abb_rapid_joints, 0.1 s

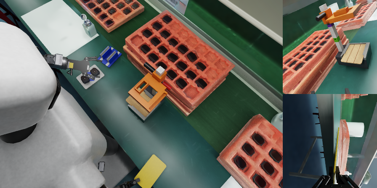R joints -68 5 -10 -83 -64 15 -70, 48 -276 4, 93 -34 -15, 14 -6 99, 5. L joints 80 41 -30 -128 -9 -26 -21, 238 226 165, 70 -61 -36, -71 -59 -39, 70. Camera 142 -195 851, 23 26 -94, 75 -66 0
T_ROB_R: MoveAbsJ [-67.7,4.9,-10.4,-83.5,-64.3,15.3,-70.3], vmax, fine, tool0;
T_ROB_R: g_MoveTo 5.2;
T_ROB_L: MoveAbsJ [79.8,41.4,-29.7,-127.9,-9.0,-26.2,-20.7], vmax, fine, tool0;
T_ROB_L: g_MoveTo 69.8;

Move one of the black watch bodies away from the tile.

T_ROB_R: g_MoveTo 0.0;
T_ROB_L: MoveAbsJ [83.8,32.6,-27.8,-126.7,-13.4,-25.7,-22.1], vmax, fine, tool0;
T_ROB_L: g_MoveTo 70.0;
